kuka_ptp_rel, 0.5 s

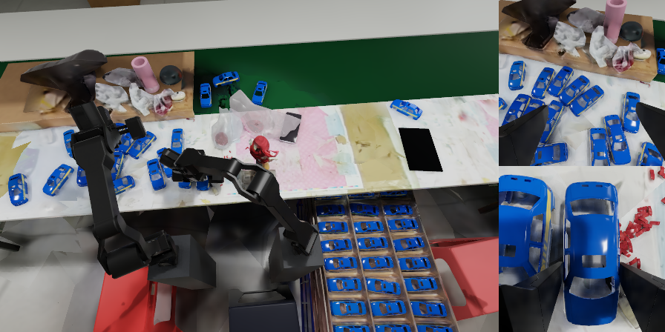R joints 57 124 94 -52 18 63, 285 111 28, 32 -6 -94, -13 -99 2, 48. L joints 18 71 75 -45 1 1, 339 338 281, 72 22 -66, 29 -96 -1, 86. Camera -165 -46 934, 47 -3 -88, -8 -100 -1

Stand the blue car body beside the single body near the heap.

R: PTP_REL {A1 -0.02, A2 -0.02, A3 0.06, A4 -0.02, A5 -0.04, A6 0.09}
R: GRIP(60.4)
L: GRIP(86.0)
